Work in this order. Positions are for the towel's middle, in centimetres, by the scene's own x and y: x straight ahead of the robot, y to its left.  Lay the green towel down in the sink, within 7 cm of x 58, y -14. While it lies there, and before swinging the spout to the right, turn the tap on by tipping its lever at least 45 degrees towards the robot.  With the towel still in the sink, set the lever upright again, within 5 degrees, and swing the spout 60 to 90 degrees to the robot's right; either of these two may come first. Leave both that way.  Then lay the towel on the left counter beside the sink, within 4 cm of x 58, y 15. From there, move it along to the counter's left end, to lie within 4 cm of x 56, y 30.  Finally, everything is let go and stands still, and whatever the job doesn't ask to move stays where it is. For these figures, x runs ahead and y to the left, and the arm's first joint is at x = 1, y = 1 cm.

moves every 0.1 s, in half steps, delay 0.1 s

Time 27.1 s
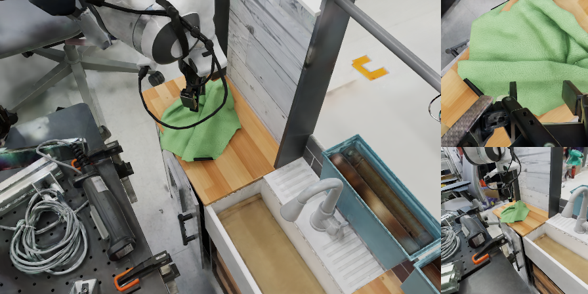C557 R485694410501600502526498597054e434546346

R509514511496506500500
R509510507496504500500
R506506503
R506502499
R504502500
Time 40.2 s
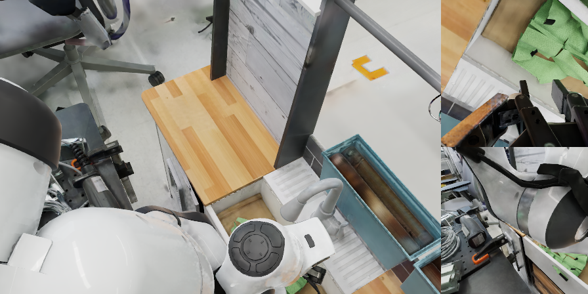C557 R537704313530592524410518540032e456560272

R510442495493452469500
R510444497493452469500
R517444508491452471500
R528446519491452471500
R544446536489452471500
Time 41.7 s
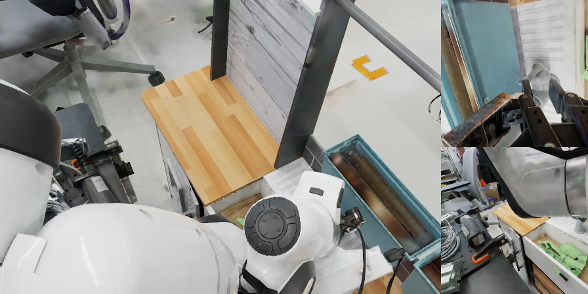C557 R557687324546583531421554471026e456562272

R518488518501486492500
R516488516501488492500
R516486516501488492500e497520476
R511488511503490492500
R507488509503492494500
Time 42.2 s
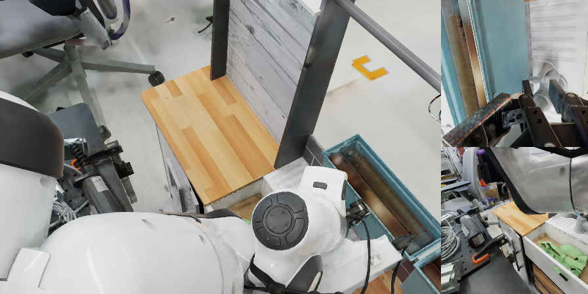C557 R559686326546582532425556465026e456564271

R505490506504496496500
R503490506504496496500
R501490506504496496500
R501490506504496498500
R500492504
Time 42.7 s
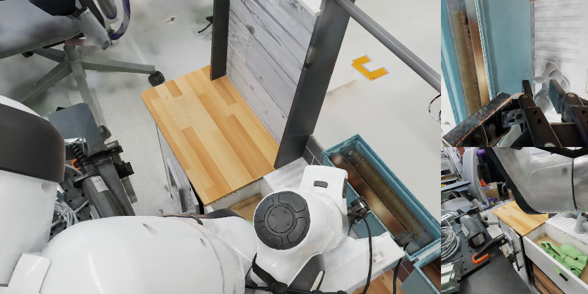C557 R560686327547582533426557463026e456565270

R500494502
hold
hold
R498502504
hold
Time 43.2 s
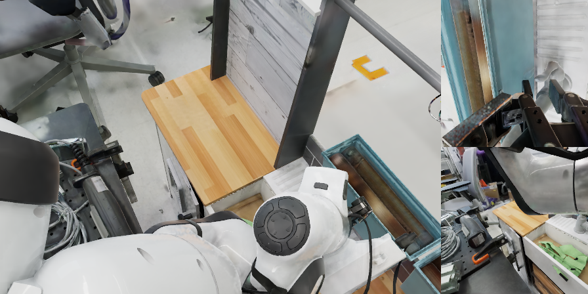C557 R560685327547581535427558464026e456566267

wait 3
R507516505
R513530513
R518544520
R523554524
R522556522
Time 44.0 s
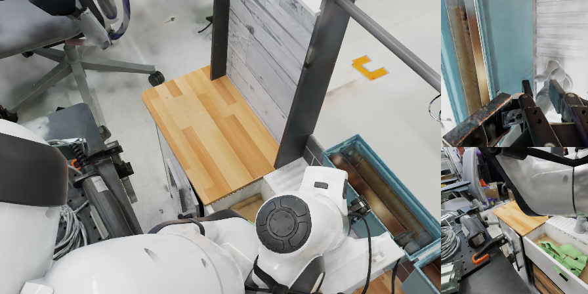C557 R561688329546581535426557464026e457569268

R524552516
R519536508
R516522502
R512510499
R510504497
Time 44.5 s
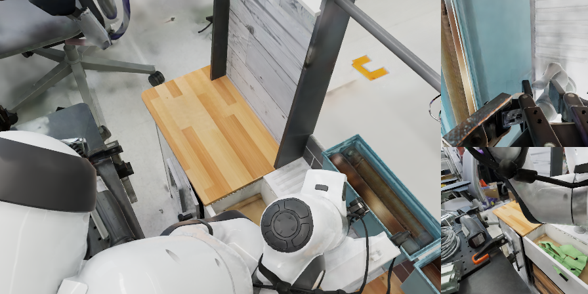C557 R563695331546581535426557464026e459576271

R495506490
R482512486
R470516481
R461514478
R459510478e513466565
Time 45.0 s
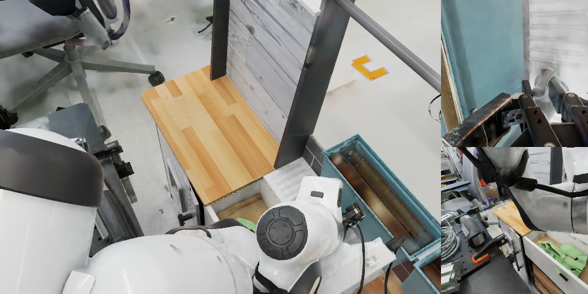C557 R561699329547581535427558463026e460576273

R462506482e511464567
R468500485
R483492492e504470540
R487492495e500478522
R485494494504506500500
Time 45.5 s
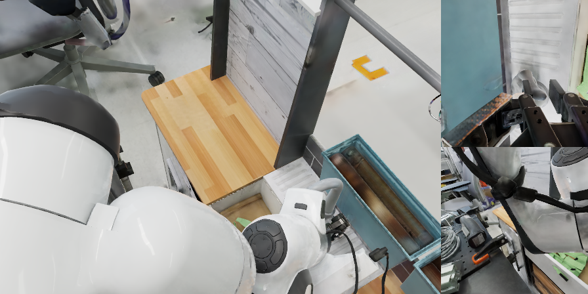C557 R556702327547581534428558462026e462575282

R479500490
R475504489e498486504
R477504490e498486498
R477500492
R479496494
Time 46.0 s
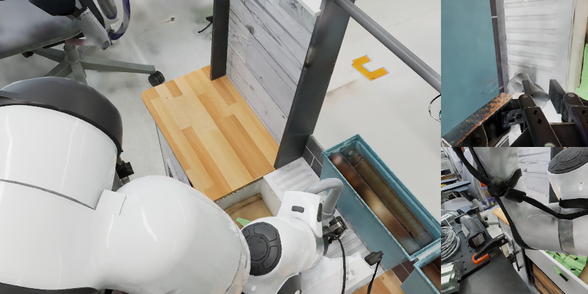C557 R555705326548581534428558463026e462575284

R483490494
R487488493
R489488493
R489488493
R489488493
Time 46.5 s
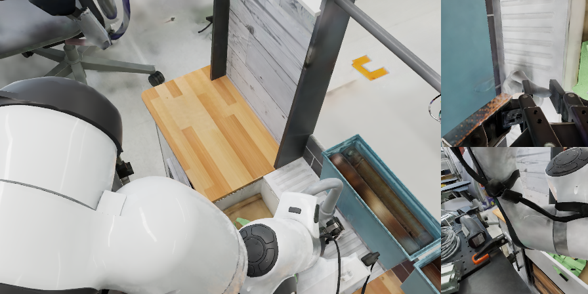C557 R554705326548581535427558464026e462574284

R491490495
R496492496
R498496498
hold
hold
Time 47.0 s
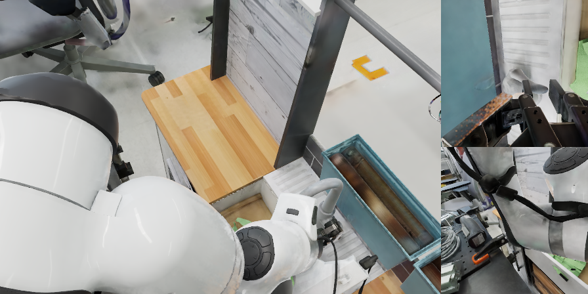C557 R552703325548581535427558464026e462573283

R502504502
R502504502
R502504502
R502504502
R502504502
R502504502
R502504502
R509490505
R515476510
R526466513e490488467
R531458511e490486459
R535456508
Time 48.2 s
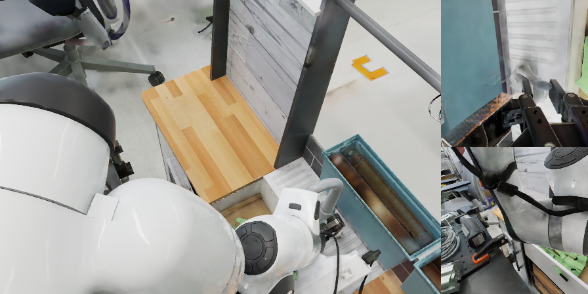C557 R555700327548580536427559465026e461572281

R533460509
R527472507e490502463
R525480505e493508469
R524488501
R526496495
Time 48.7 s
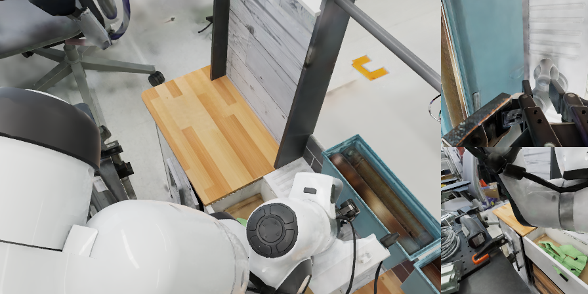C557 R559694331547581536428559463026e460571276

R526502501
R525504505
R525504505
R520506502
R516506496
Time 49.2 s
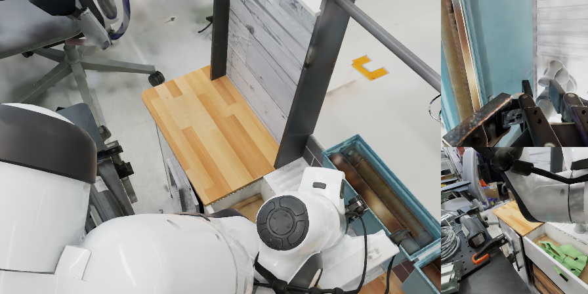C557 R562693332547581535427558465026e460572274

R512508495
R509508493
R507508493
R507508493
R508506495
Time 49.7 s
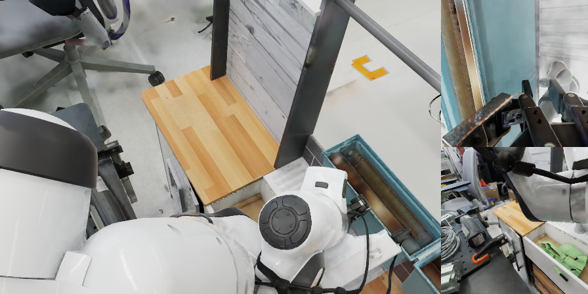C557 R563693332547581535427558464026e460573273

R506504497
R504502500
hold
hold
hold
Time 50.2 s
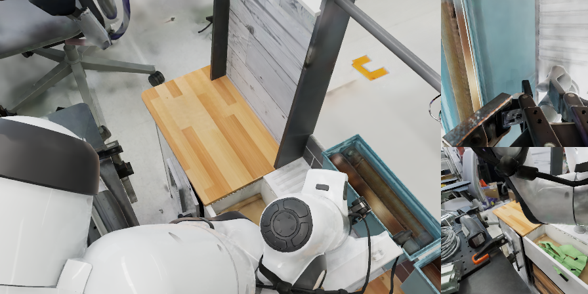C557 R564694331548581535427558464026e460574273

hold
R485480492
R472460483
R448428467e472406487
R425400452e458370482
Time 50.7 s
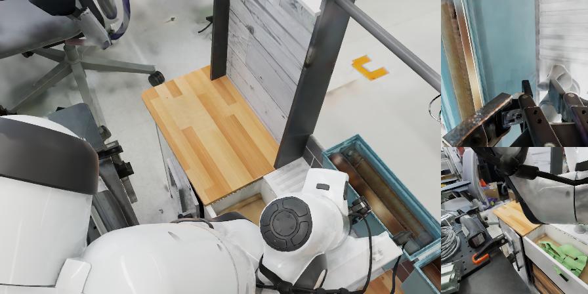C557 R563692331548580535427559465026e458571272

R399378436498500502488
R410402443496500504487
R396398445497500506490
R381404474497512514492
R365404500500522520493e424328578
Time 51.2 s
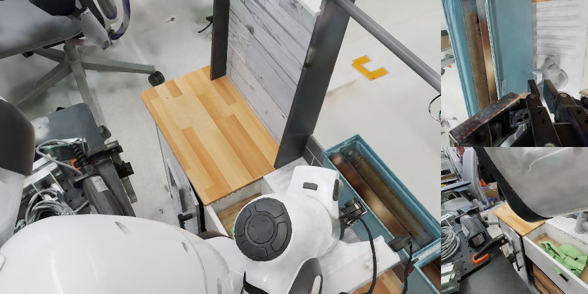C557 R554676323549580535427560466012e453556270

R368422530499532526493e430334618
R378438547497542528500
R405452538494532521500
R411462535492532521500
R418466527494540523500e440422565
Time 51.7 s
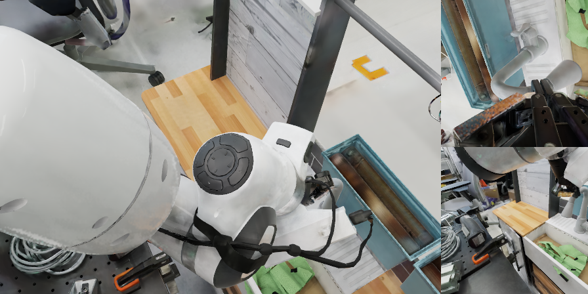C557 R538667333543585529415549481005e445536284

R435474509496534519500
R444482522496536519490
R450492537496538521495
R457496533498530518500
R484510538497522512500
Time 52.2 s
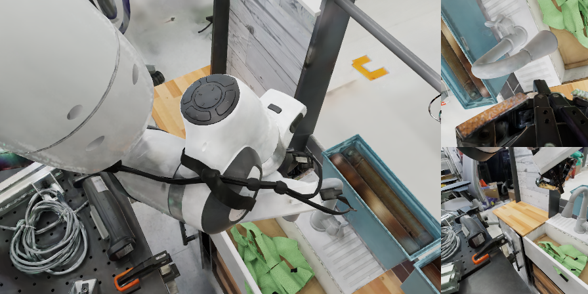C557 R529666343536591520407536501000e441530293

R509526531499516508500e514514539
R527536525499512506500
R546552531498508504500
R556562534
R549552525
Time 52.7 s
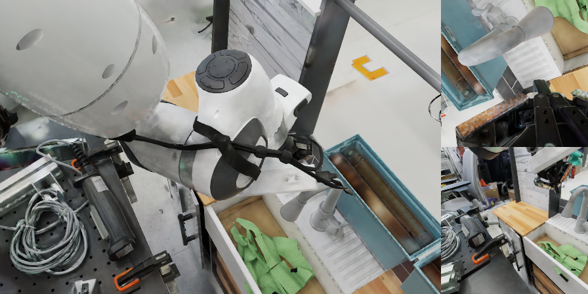C557 R532670349534593517406533506000e444533297

R537542488501508506500
R525528451501512512500
R518518424501516514500
R515510412504514516500
R515506410507518513500
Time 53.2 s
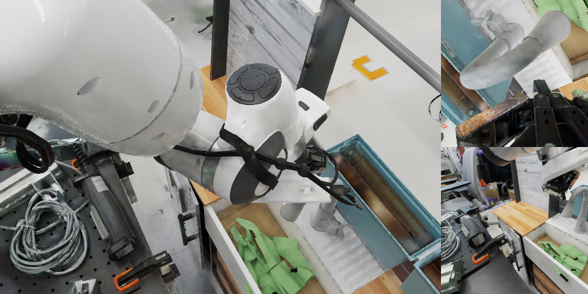C557 R538677344530594515405527514000e449540294

R515504414509520511500
R524504421509522509500
R531504428509522507500
R544504439509524507500
R553504446509524507500
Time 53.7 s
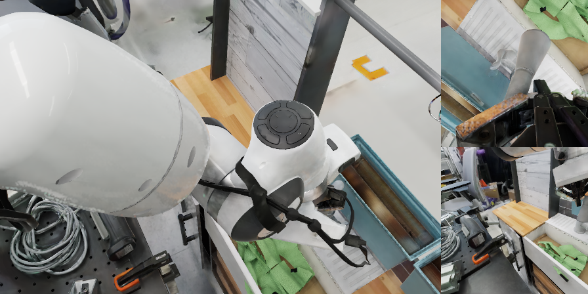C557 R544677331528595516407522530000e450542285

R556504458507522507500
R555504468507520505500
R536506480507512505500
R519506490504506504500
R479508488
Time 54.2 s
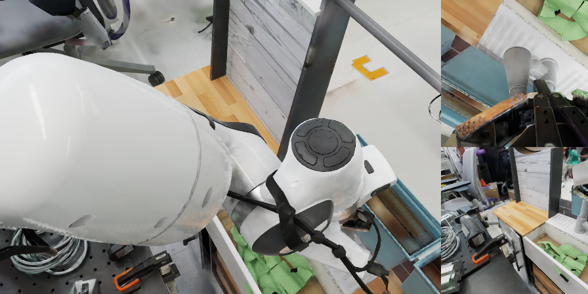C557 R554677324528595515412519543000e452546282

R446508484
R419520478503506506514
R403530472503514506507
R406526470501516506505
R418538470499526508508
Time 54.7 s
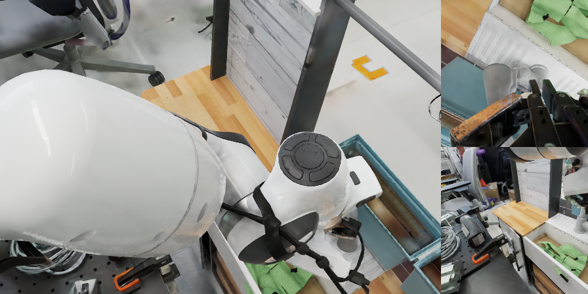C557 R546683323526595517413515547008e452546281

R431550475497536510512
R450538481497532508509
R454546487499534510512
R456556486501540512512
R464550484501534510512
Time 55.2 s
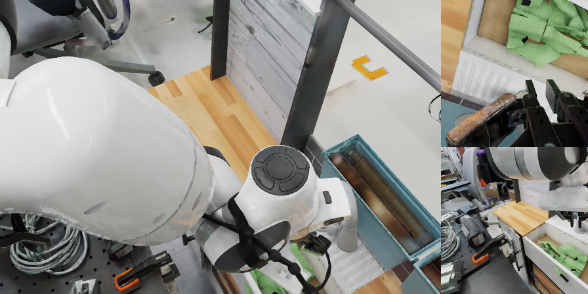C557 R535693321521597512424508564027e453547287

R464558484503534510515
R466558485503534508512
R470556485503534508512e514522537
R480540486501524506506
R485532488500520504511
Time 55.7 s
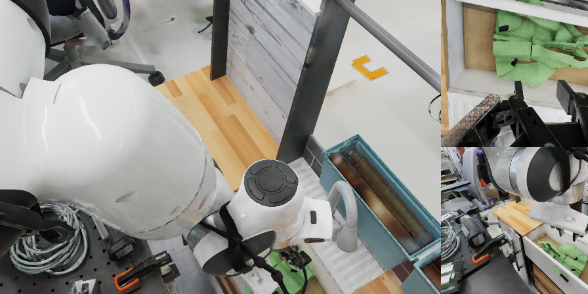C557 R529705320515598510437502578043e456551291

R489526487498520502511
R490524485498520502511
R490524485498518502500
R492520485500514502500
R494518485500514502500
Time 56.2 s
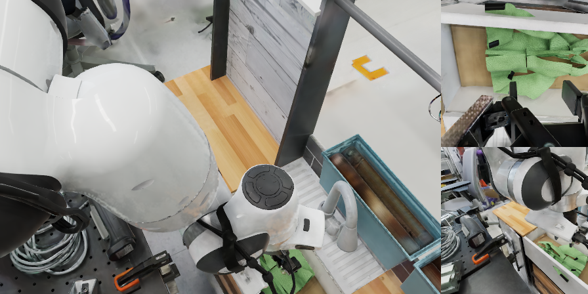C557 R526709320513599509445500583054e457554294

R494518483500514500500
R494518483500514500500
R494514485498512500500
R497510486498508500500
R501504488
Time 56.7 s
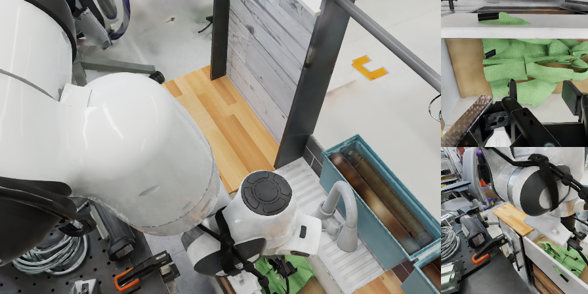C557 R525712320512599509449498586054e458556294

R503500486
R500498484
R500498484
R499498488
R499498492
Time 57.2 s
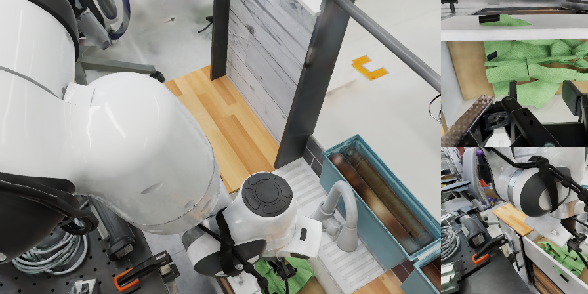C557 R525713319512599508451499587054e458557295

R498496496
R496496498
R496496498
R494496499
R494496499
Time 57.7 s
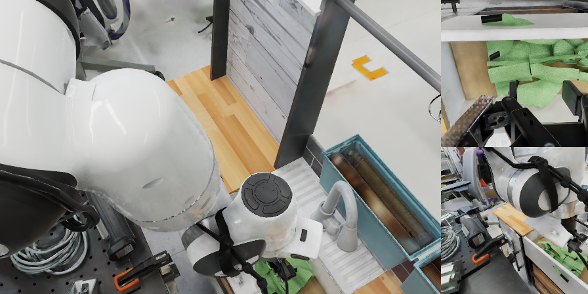C557 R526713318513599507451500587054e458557296

R494496499
R496496498
R498496498
R500496498
hold
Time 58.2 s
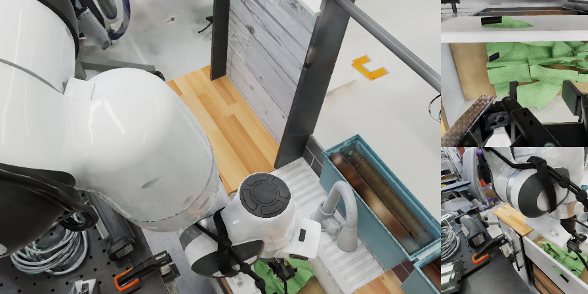C557 R525713318512599507451500587054e458556296

hold
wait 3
R506528497498500502500
R512554495498500504500
R519582492497500506500
R527606493495500509500
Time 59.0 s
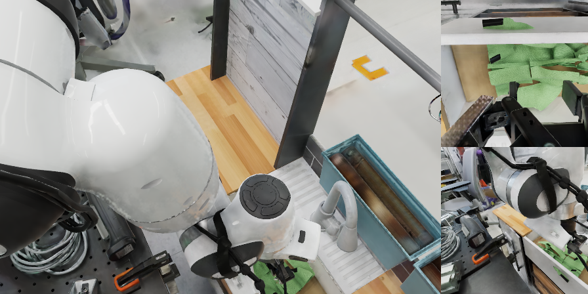C557 R525715317511599507451500587054e459559296

R534610494495500509500
R536614498497500506500
R534616502496500504500
R531612505
R527606507
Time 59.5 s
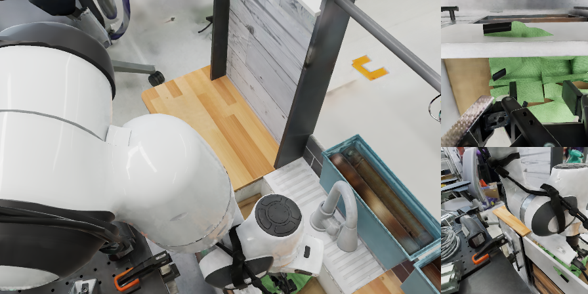C557 R528731316507600506451499587054e463572296

R523594508
R521584506
R514568503496500502460
R512566503498500502460
R510564501498500500460e503566510
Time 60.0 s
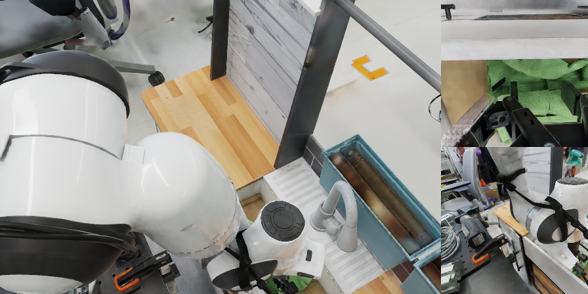C557 R529736317506600505451498587043e464579297

R515566492498500498460
R517564486496502498467e503566508
R520566482496502498476
R522564476496502496485
R521564474496502496489
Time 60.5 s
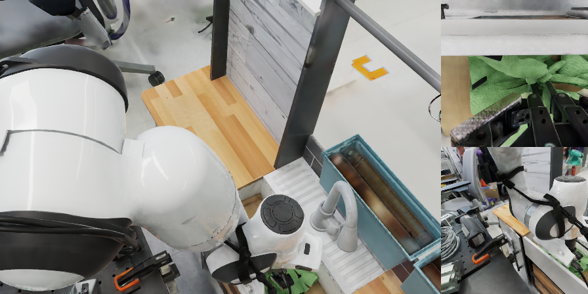C557 R528736320505600506450497587010e464578297

R518562476496502496490
R516562476496502496490
R516562476
R516562476
R516562476
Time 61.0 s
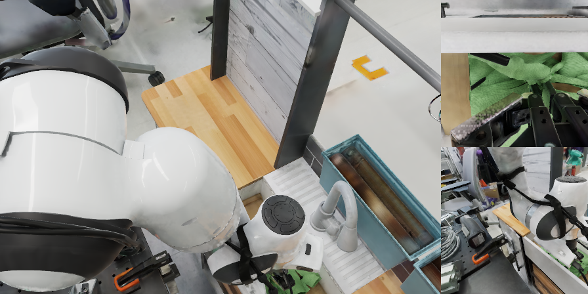C557 R528736320505600506450498587010e464579297

R516562476
R513530474
R511500473
R507462475
R505428475
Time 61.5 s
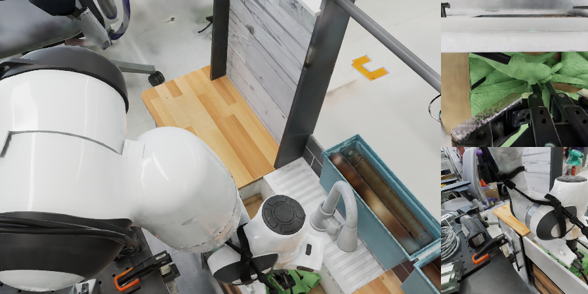C557 R529736319506600506450498587009e464577297

R495396490
R481370508
R469352527
R458344541
R449342548501506506500
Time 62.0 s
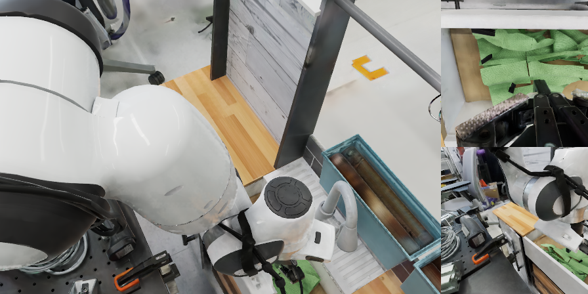C557 R531717319509599505449501586000e460562297

R445342550499506506500
R453386533499506506500
R463432516499506506500
R474472503498506504500
R482498500498506504500e495492507
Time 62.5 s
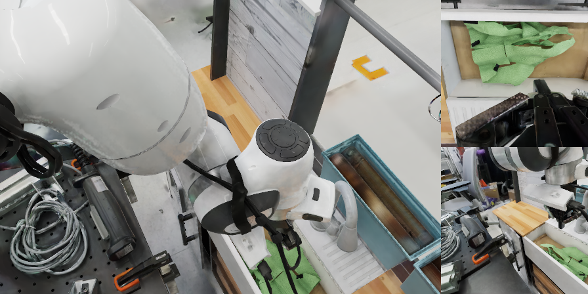C557 R526694326508600505449500586000e451543299

R488506501498506504500
R496504502500506502500
R500502502
hold
hold
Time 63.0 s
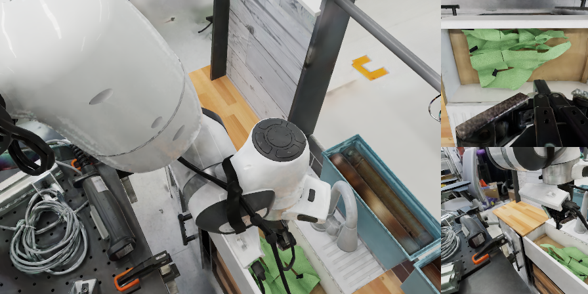C557 R524694326507600505451499587000e451542299

hold
hold
hold
R504502500
R504500500
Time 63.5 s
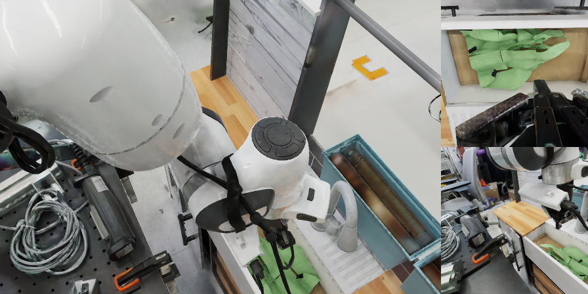C557 R523694326507600505451499587000e451542299

R504500500
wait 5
R510524483500496500517
R522546463498494500517
R523546465500494500514
R528560457500490500524
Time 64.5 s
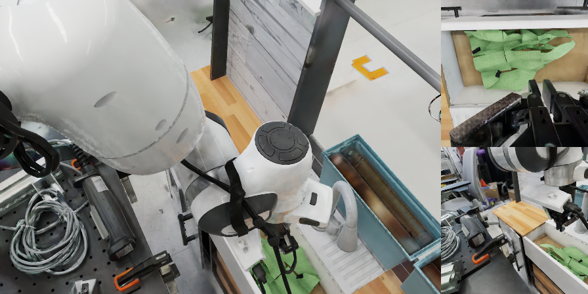C557 R525697323506600503452500588017e452544299

R533566454502488500519
R532560458502488500517
R534572458502488498524
R534580460502488498516
R534590460502488498515
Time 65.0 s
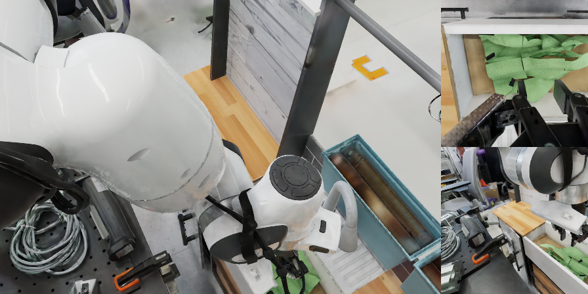C557 R529706316505600503449500586041e457552296

R531600473502490496509
R528608483504490496500
R525606493504492496500
R524584499503492494500
R524574499503492494500
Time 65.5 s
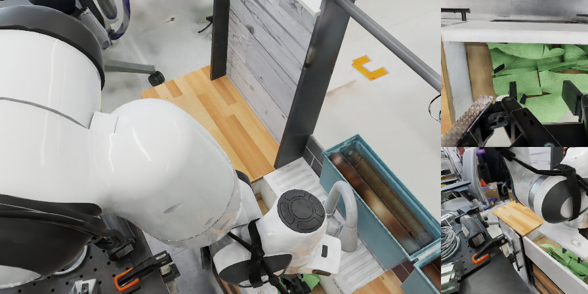C557 R531722312503600503448499585054e462566294

R522564500501492494500
R520556500501492494500
R518550500501492494500
R516540500501492494500
R516534500501492494500
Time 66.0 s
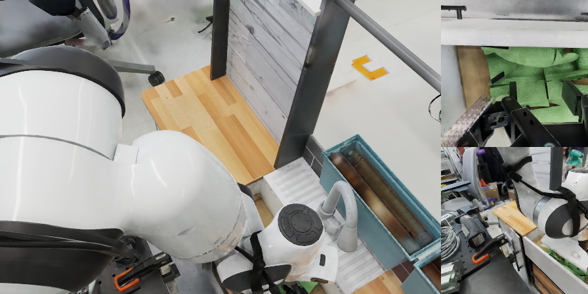C557 R532733312503600504448499585054e464577294

R514530501501494494500
R514528501501494494500
R510530501501494494500
R510532501501494494500
R508532499501494494500
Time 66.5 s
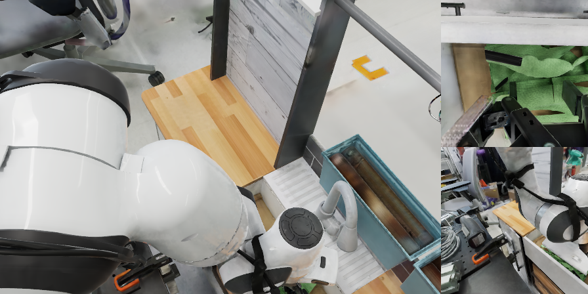C557 R533736312504600504448499585054e464580295

R508528499501494494500
R506526499501494494500
R506524499501494494500
R506524499501494494500
R506524499501494494500
R506524499501494494500
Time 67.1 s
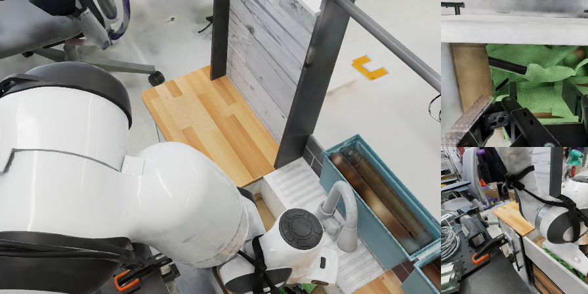C557 R534737312504600504447499585054e464581295

R506524499501494494500
R504522498502494496500
R504522498502494496500
R504522498502496496500
R504522498502496496500
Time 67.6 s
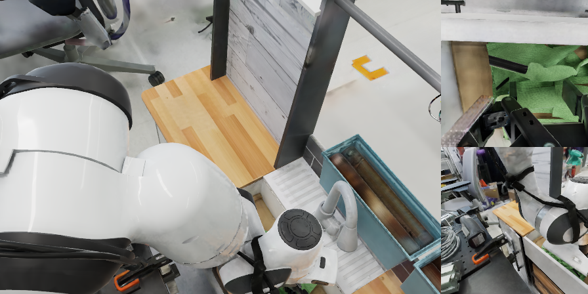C557 R534737312505600504447499585054e464581295

R504522498502496496500
R504522498502496496500
R504522498502496496500
R504522498502496496500
R504522498502496496500
R504522498502496496460
R504522498502496496460
R504522500502496496460
R504518502502496496460
R504510504502496496467
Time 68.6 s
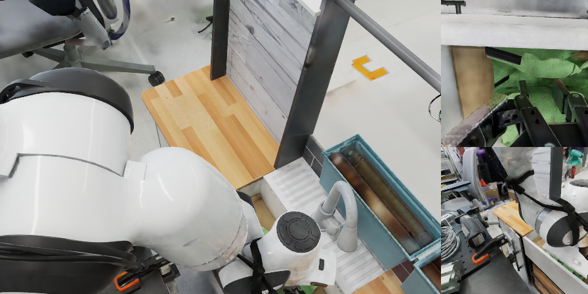C557 R533739312505600504446500584029e464583294

R508502501502498498476
R506502499500498498477
R508502499500498498477
R508502499500498498477
R508502499
